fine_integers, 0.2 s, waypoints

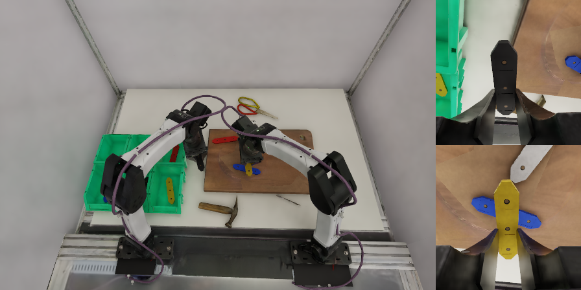R 313 -63 84, 33 8 -94, 11 -99 -4, 25. L 310 126 129, 24 -1 -97, 27 -96 8, 24. Camera -153 13 975, 52 4 -85, 3 -100 -3
31340,-6264,8436,-30322,-1602,-5229,2456,30977,12624,12858,30434,4333,3759,2436

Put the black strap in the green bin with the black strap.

30355,-2119,9167,-30716,-613,-4892,0,28350,16687,14878,30508,3104,3585,23
